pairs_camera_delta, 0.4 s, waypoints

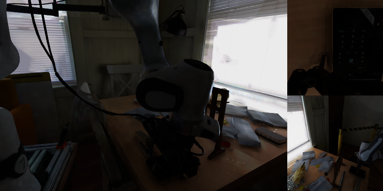R 99 232 515, -7 88 46, -42 -45 79, 88. Camera 392, 0 -95 -31

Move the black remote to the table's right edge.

position x=-10 y=-3 z=+14 rotation rx=-0.3 ry=+0.4 rz=+0.2
